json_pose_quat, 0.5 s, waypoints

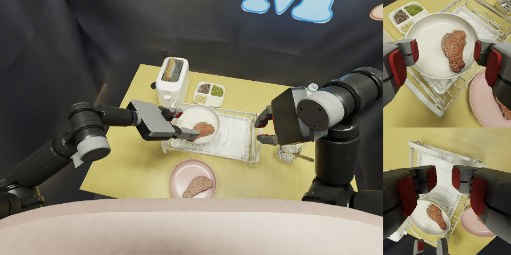R 404 -265 207, 28 5 -96, -96 -6 -28, 33. L 455 20 178, 36 -56 -74, -84 -54 1, 106. Base. Head 0 62. Camera 79 2 843, 47 0 -88, 0 -100 0
{"right": {"position": [0.404, -0.265, 0.207], "rotation": [0.115, -0.723, 0.676, -0.083], "gripper": 0.033}, "left": {"position": [0.455, 0.020, 0.178], "rotation": [0.174, 0.821, -0.445, 0.313], "gripper": 0.106}, "base": [0.000, 0.000, 0.000], "head": [0.001, 1.081]}

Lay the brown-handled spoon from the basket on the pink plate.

{"right": {"position": [0.356, -0.366, 0.212], "rotation": [0.015, -0.545, 0.837, -0.045], "gripper": 0.043}, "left": {"position": [0.455, 0.021, 0.178], "rotation": [0.172, 0.820, -0.447, 0.313]}, "head": [0.000, 1.080]}
